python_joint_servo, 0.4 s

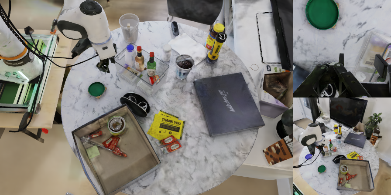R joints 30 0 -34 -155 3 158 16, 415 -21 162, 2 2 -100, 37 93 3, 55. Camera 602 -595 974, -1 45 -89, 100 2 0
arm.servo_j([0.532, 0.003, -0.587, -2.699, 0.045, 2.756, 0.275])
arm.gripper.move(0.055)

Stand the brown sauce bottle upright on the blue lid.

arm.servo_j([0.607, 0.062, -0.534, -2.368, 0.037, 2.455, 0.456])
